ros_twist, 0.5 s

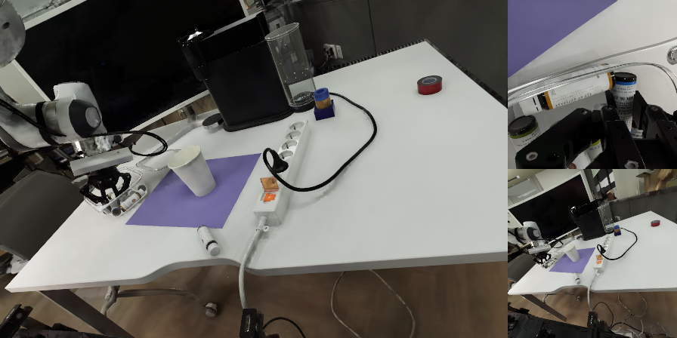R 492 270 21, -28 19 -94, -71 62 34, 22. Camera 48 -428 376, 75 39 -53, 20 -90 -38

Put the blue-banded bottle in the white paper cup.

twist: {linear: {x: -0.001, y: -0.002, z: 0.096}, angular: {x: 0.01, y: 0.01, z: -0.01}}
gripper: {position: 0.000}
